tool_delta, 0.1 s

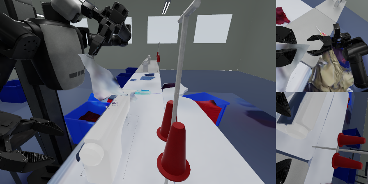R -207 256 254, 79 56 25, 31 -2 -95, 92. L -177 27 476, -29 61 -74, -43 60 67, 9. Camera 496, 0 36 93, 100 0 0

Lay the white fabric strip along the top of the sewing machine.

L499500501500500500491
